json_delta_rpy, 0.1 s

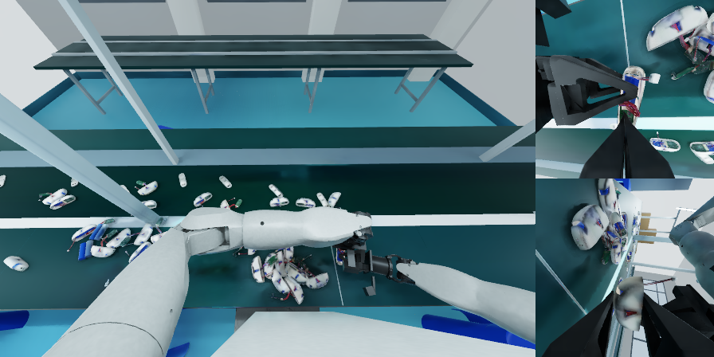R 291 -220 93, 25 95 -21, -1 22 98, 37. L 331 -225 122, 3 -14 -99, 17 98 -14, 0. Base. Head 0 54. Camera 160 59 791, 58 0 -81, 0 -100 0

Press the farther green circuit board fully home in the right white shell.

{"right": {"position": {"x": 0.3, "y": -1.0, "z": -0.8}, "grip": 0.00}, "left": {"position": {"x": -1.3, "y": 2.5, "z": 2.1}, "rotation": {"roll": 0.4, "pitch": 0.0, "yaw": -0.2}}}
